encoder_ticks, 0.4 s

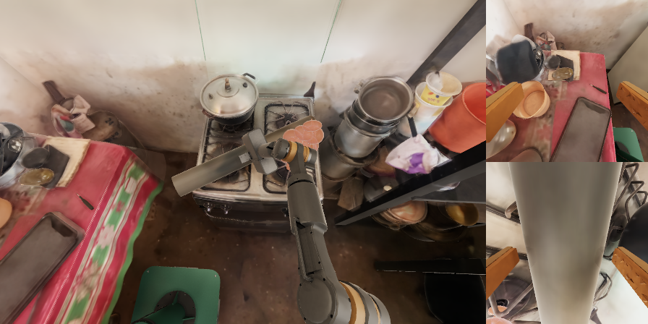R joints 24 61 118 51 -19 47 -131, 672 -410 197, 41 26 -87, 75 45 49, 72. L joints -98 23 32 -124 -112 92 -51, 337 496 465, 76 1 -65, 0 -100 -1, 72. Camera 312 -413 867, 43 4 -90, 5 -100 -2
2324,2742,3386,2626,1830,2585,553,72,928,2307,2416,642,778,3100,1466,72

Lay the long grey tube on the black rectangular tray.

2317,2742,3385,2629,1830,2574,555,72,928,2307,2416,642,778,3100,1466,72
